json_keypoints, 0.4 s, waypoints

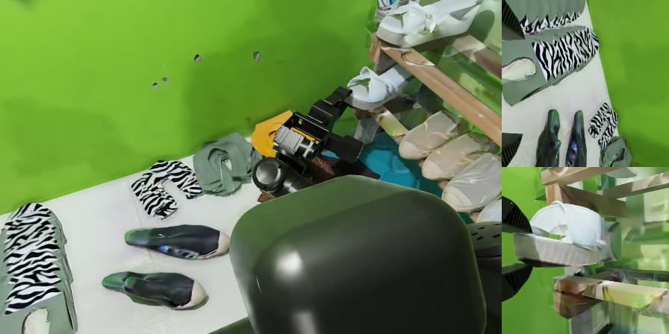R 575 -409 190, 50 -87 -8, 0 9 -100, 34. L 264 428 225, 74 -34 -58, -41 -91 2, 94. Camera -21 105 805, 59 -25 -77, -39 -92 0
{"right": {"points": [516.0, -305.1, 199.0, 575.5, -411.3, 216.3, 575.5, -406.5, 163.0]}, "left": {"points": [175.2, 469.1, 294.3, 240.8, 376.1, 225.6, 287.1, 480.7, 223.6]}}

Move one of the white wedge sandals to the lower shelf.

{"right": {"points": [552.7, -343.4, 160.1, 604.1, -451.9, 169.6, 604.1, -451.8, 149.6]}}
